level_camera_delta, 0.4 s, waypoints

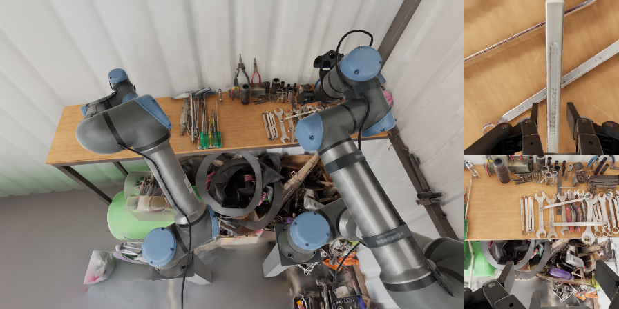R 267 631 582, -2 89 46, 100 -2 8, 88. L -506 1004 813, -3 100 1, 31 0 95, 34. Camera 1050, -2 86 51, 100 2 0

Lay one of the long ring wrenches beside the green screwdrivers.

L500505500500500500501
